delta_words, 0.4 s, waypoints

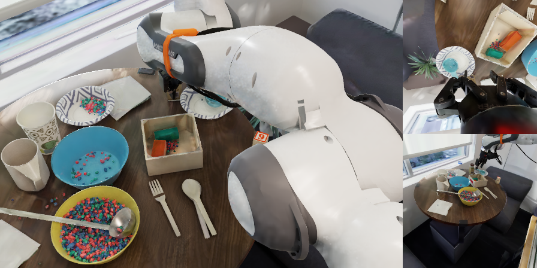R -51 677 753, -13 98 16, -86 -3 -50, 68. Camera 787, -1 74 67, 100 2 0

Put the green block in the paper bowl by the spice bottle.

R left 51 down 10 near 67 tipnear 11 cw 15 tipright 6 close 1
